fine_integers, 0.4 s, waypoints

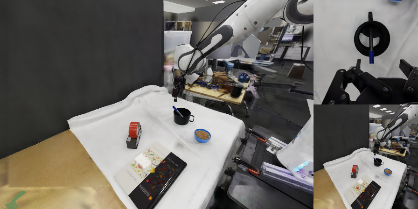R 633 30 192, -2 1 -100, -17 98 1, 88. Camera 228 668 591, 60 -62 -51, -73 -69 -2
63260,3022,19227,2720,-31118,-188,8837

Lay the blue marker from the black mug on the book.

67040,2624,13452,3281,-31174,103,8838
